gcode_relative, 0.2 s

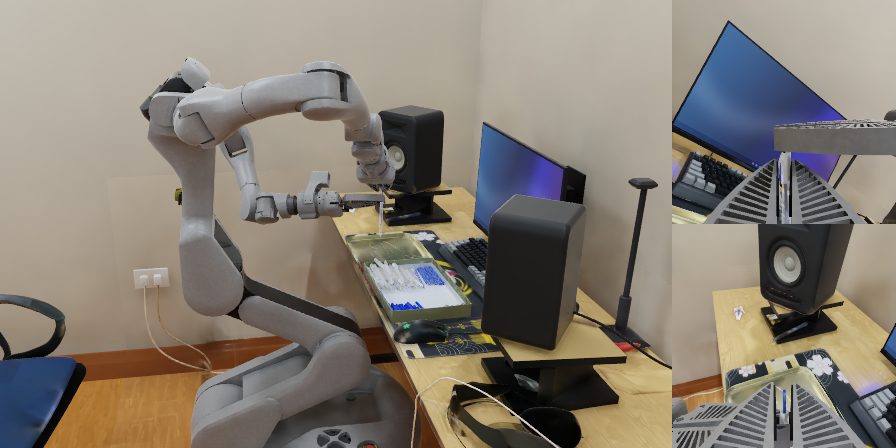R 498 140 225, 28 75 -60, 95 -31 6, 15. L 491 126 193, 96 -27 11, -28 -77 57, 11. Camera 108 -1759 819, 13 93 -34, 99 -13 0

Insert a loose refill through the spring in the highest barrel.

T1 G91 G1 X0.3 Y-0.1 Z1.1 A0.0 B0.0 C0.0 S2.1
T2 G91 G1 X0.0 Y0.0 Z0.0 A0.0 B0.0 C0.0 S0.0
